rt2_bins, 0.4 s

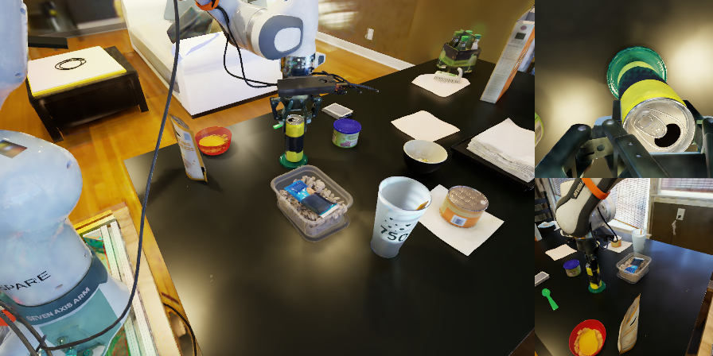R 606 202 119, 0 0 -100, -90 44 0, 55. Camera 159 -396 575, 38 65 -65, 85 -53 -3

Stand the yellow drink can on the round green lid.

0 128 128 128 128 128 128 84
